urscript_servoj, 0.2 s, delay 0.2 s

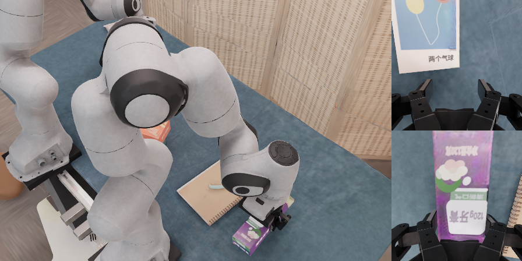R joints -70 -7 38 -167 13 161 86, 277 -448 84, 0 0 -100, -7 100 0, 56. L joints 9 24 7 -127 -25 129 23, 458 325 49, -23 -36 -91, -49 -76 42, 62. Camera -227 -674 1131, 44 44 -78, 71 -70 1
servoj([-1.2194, -0.1221, 0.6649, -2.9087, 0.2274, 2.8065, 1.5096]) # right
rq_move(88) # right
servoj([0.1541, 0.4209, 0.1227, -2.2113, -0.4346, 2.2446, 0.3974]) # left
rq_move(70) # left

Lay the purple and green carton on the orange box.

servoj([-0.9064, -0.5006, 0.6242, -3.0138, 0.5182, 2.5310, 1.1899]) # right
rq_move(209) # right
